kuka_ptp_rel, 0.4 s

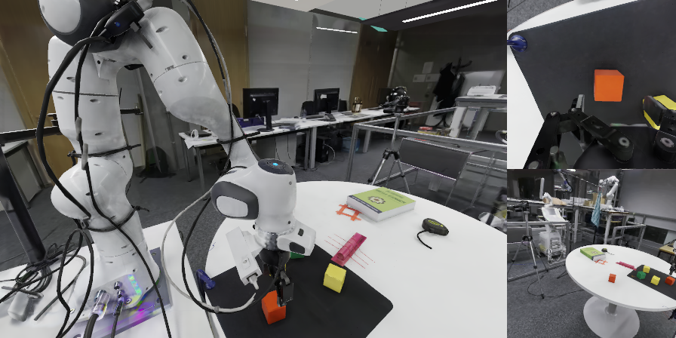R joints -11 7 -26 -152 11 158 -38, 327 -266 91, 0 1 -100, 16 99 0, 86. Camera 113 -578 575, 43 82 -37, 88 -48 -3

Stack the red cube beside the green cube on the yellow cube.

PTP_REL {A1 -1.58, A2 5.31, A3 3.25, A4 1.25, A5 7.19, A6 3.31, A7 -5.06}
GRIP(86.6)
